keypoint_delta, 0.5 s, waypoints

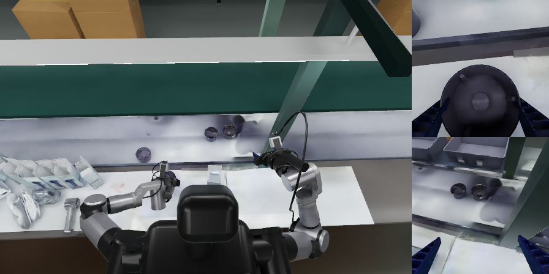R 286 976 550, -26 59 77, 95 2 30, 103. L -193 1277 535, 3 76 64, 100 0 -5, 86. Camera 1321, 1 84 54, 100 -2 0

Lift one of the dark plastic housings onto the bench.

L500513496496501499505501498
